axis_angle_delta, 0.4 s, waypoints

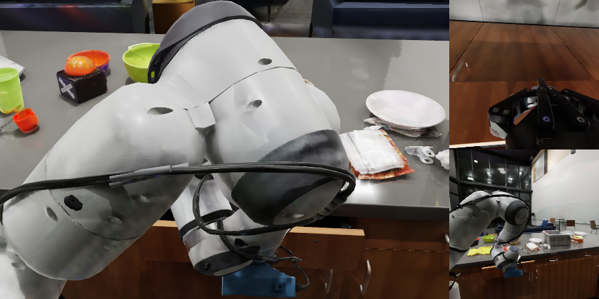R 452 33 -111, 26 34 -90, -66 74 9, 0. Camera -80 -388 688, 61 54 -58, 67 -74 0

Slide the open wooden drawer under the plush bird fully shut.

position: 4.2 2.7 -0.5; rotation: 0.31 0.21 -0.93 1.4; gripper: 0.0
